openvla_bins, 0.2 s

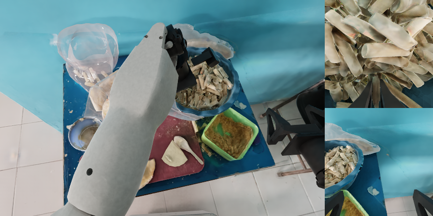R 289 9 442, -8 -71 70, 100 -6 5, 89. L 66 -68 586, 29 29 91, 31 87 -38, 11. Camera 581, 3 -40 -91

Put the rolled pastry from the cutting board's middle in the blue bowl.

128 128 128 128 128 128 253 127 128 128 128 127 127 63
